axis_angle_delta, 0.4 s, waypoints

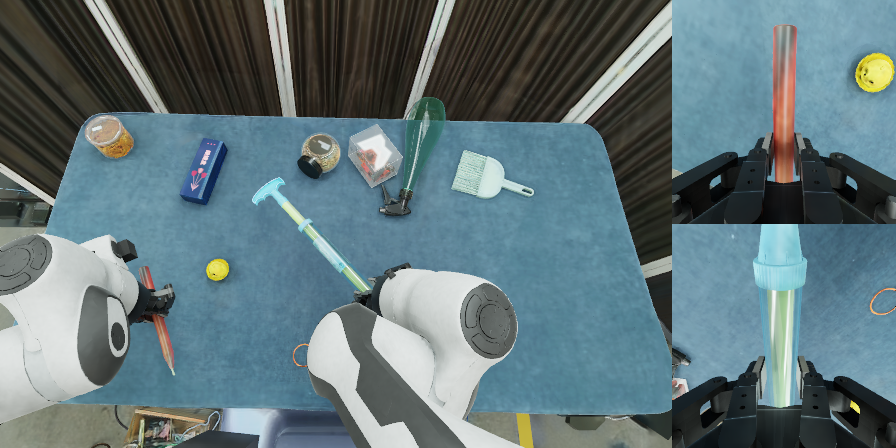R 387 -45 147, 26 28 -92, -74 67 0, 26. L 313 342 111, -1 0 -100, 51 -86 0, 18. Camera 240 13 813, 38 2 -93, 9 -100 2

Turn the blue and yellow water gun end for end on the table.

right position: 0.0 0.0 0.0; rotation: -0.19 -0.09 0.98 0.1; gripper: 0.0
left position: 14.1 4.2 -1.6; rotation: -0.89 -0.41 0.19 0.2; gripper: 0.0
